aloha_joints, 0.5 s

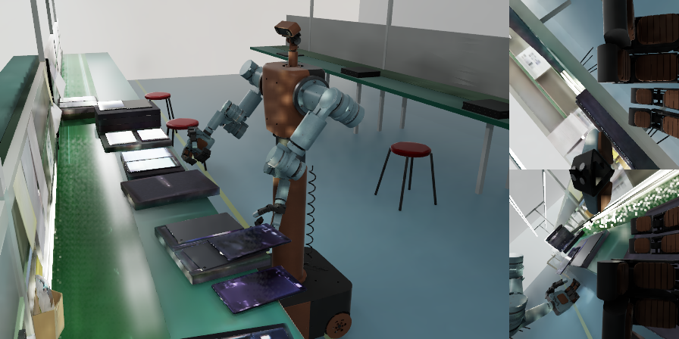R joints 127 -83 20 111 0 -105 -21, 412 -155 176, 17 98 0, -25 4 97, 43, tips -74 -72 109, -81 -127 117, -57 -135 114, -14 -82 62, 5 -92 52. L joints -123 -98 15 70 -10 -109 -73, 304 274 1, 91 -33 25, 34 25 -91, 41, tips -74 77 106, -76 125 112, -55 141 112, -12 83 63, 8 92 53. Torso joints 137. Base. Camera 981 1874 858, -37 -86 -34, -92 39 0
[-2.150, -1.713, 0.269, 1.223, -0.175, -1.905, -1.271, 0.28, -0.074, 0.077, 0.106, -0.076, 0.125, 0.112, -0.055, 0.141, 0.112, -0.012, 0.083, 0.063, 0.008, 0.092, 0.053, 2.215, -1.446, 0.348, 1.938, 0.004, -1.830, -0.358, 0.29, -0.074, -0.072, 0.109, -0.081, -0.127, 0.117, -0.057, -0.135, 0.114, -0.014, -0.082, 0.062, 0.005, -0.092, 0.052, 0.137, 0.000, 0.000, 0.000]

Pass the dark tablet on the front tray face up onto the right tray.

[-2.131, -1.452, 0.384, 1.558, -0.168, -1.996, -1.496, 0.30, -0.074, 0.077, 0.106, -0.076, 0.125, 0.112, -0.055, 0.140, 0.112, -0.012, 0.083, 0.062, 0.008, 0.092, 0.053, 2.215, -1.446, 0.348, 1.938, 0.004, -1.829, -0.358, 0.30, -0.074, -0.073, 0.108, -0.082, -0.127, 0.117, -0.057, -0.134, 0.113, -0.014, -0.082, 0.062, 0.005, -0.092, 0.052, 0.137, 0.000, 0.000, 0.000]
